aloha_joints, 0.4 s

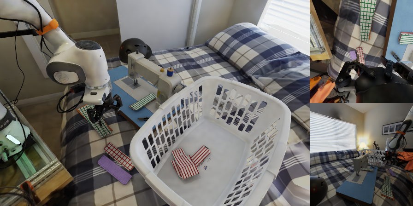R joints -16 5 -23 -154 2 159 57, 319 -264 169, -1 -2 -100, 100 -10 -1, 78. Camera 91 -713 732, 55 45 -70, 65 -76 2
[-0.272, 0.080, -0.398, -2.689, 0.034, 2.776, 0.988, 0.92]

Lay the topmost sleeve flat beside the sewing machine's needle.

[-0.270, 0.260, -0.317, -2.702, 0.148, 2.970, 1.036, 0.93]
